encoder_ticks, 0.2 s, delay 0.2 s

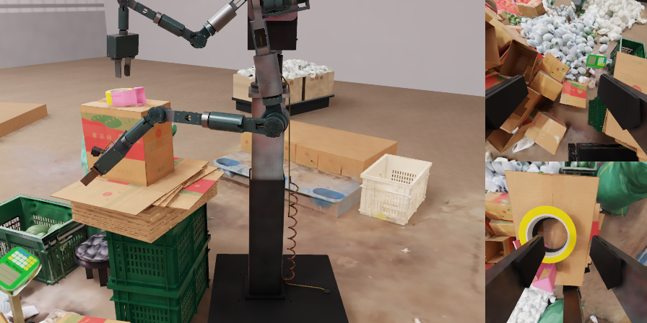R joints -41 102 79 -69 -4 113 35, 634 -159 1174, 12 -4 -99, -35 -94 0, 52. L joints -79 -89 103 -104 14 46 -19, 598 403 954, 75 -1 -67, 1 -100 3, 80. Torso joints 308. Base. Camera 118 1641 1452, 1 -94 -34, -100 -2 0
1584,3208,2948,1264,2003,3338,2443,52,1148,1032,3221,869,2207,2570,1833,80,308,0,0,2048

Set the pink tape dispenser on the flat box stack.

1550,3184,2922,1260,2034,3305,2461,51,1148,1032,3221,869,2207,2570,1833,80,308,0,0,2048
